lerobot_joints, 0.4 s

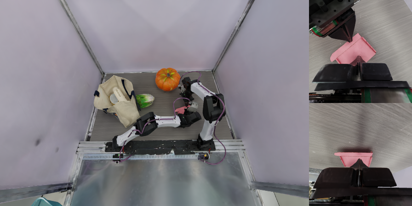R joints 13 108 81 -59 -1 -5, 319 -231 60, 6 3 -100, 32 -95 -1, 0. L joints -75 139 108 -14 -43 -34, 246 -239 44, 78 -33 -53, -39 -92 0, 0. Camera -170 16 951, 50 2 -87, -1 -100 -3
{"right_j1.pos": 13.3, "right_j2.pos": 108.0, "right_j3.pos": 80.5, "right_j4.pos": -58.9, "right_j5.pos": -0.7, "right_j6.pos": -5.2, "right_grip.pos": 0, "left_j1.pos": -74.9, "left_j2.pos": 138.7, "left_j3.pos": 107.7, "left_j4.pos": -13.8, "left_j5.pos": -42.6, "left_j6.pos": -33.7, "left_grip.pos": 0}

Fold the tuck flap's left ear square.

{"right_j1.pos": 21.0, "right_j2.pos": 107.3, "right_j3.pos": 79.5, "right_j4.pos": -58.1, "right_j5.pos": -0.1, "right_j6.pos": 3.5, "right_grip.pos": 0, "left_j1.pos": -74.9, "left_j2.pos": 138.7, "left_j3.pos": 107.7, "left_j4.pos": -13.8, "left_j5.pos": -42.6, "left_j6.pos": -33.7, "left_grip.pos": 0}
